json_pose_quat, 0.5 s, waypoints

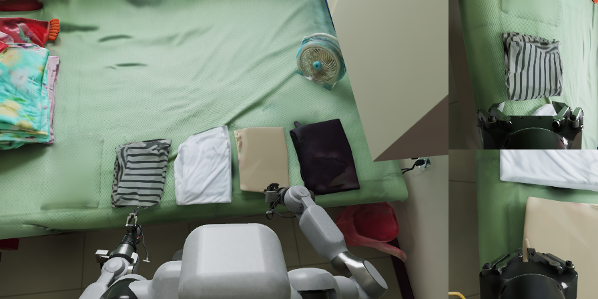R 427 -204 24, 34 29 -89, 94 -3 35, 7. L 302 323 150, 74 -2 -67, 67 -3 74, 87. Camera 24 -25 1504, 38 0 -92, -3 -100 -1
{"right": {"position": [0.427, -0.204, 0.024], "rotation": [0.019, 0.679, 0.697, 0.231], "gripper": 0.007}, "left": {"position": [0.302, 0.323, 0.150], "rotation": [0.291, 0.659, 0.632, 0.285], "gripper": 0.087}}

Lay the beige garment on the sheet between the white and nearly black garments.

{"right": {"position": [0.427, -0.205, 0.023], "rotation": [0.017, 0.680, 0.697, 0.228], "gripper": 0.020}, "left": {"position": [0.302, 0.324, 0.150]}}
